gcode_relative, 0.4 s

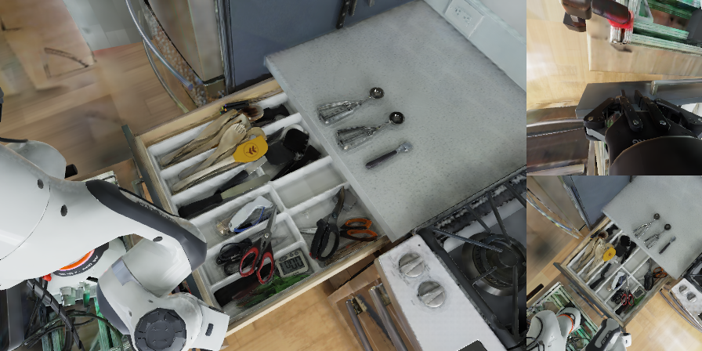R 184 -209 -62, 1 21 -98, -9 97 21, 27. Camera 299 -345 783, 18 41 -89, 92 -39 1

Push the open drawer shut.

G91 G1 X20.5 Y1.8 Z-0.8 A-0.3 B-0.5 C-0.2 S27.3
